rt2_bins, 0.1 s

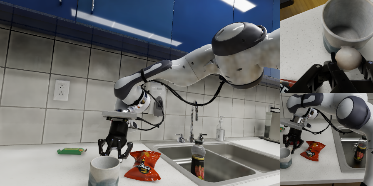R 523 307 54, -58 28 -76, 43 90 0, 38. Camera 31 434 291, 92 -40 6, -40 -91 9

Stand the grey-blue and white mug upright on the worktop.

0 128 128 128 128 128 128 255
